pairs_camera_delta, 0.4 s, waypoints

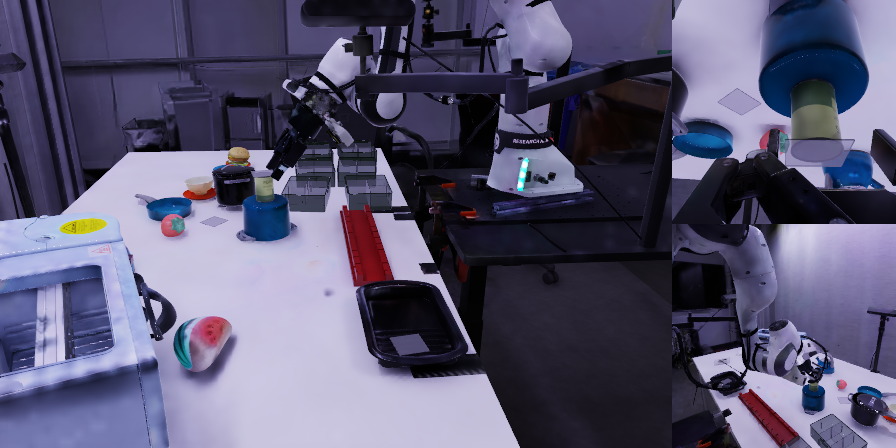R -144 -118 1300, -56 81 17, 26 36 -89, 71. Camera 534, 0 -92 -38

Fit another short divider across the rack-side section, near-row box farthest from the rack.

position x=+8 y=-2 z=+6 rotation rx=-0.6 ry=-1.0 rz=+3.8 grip=-1
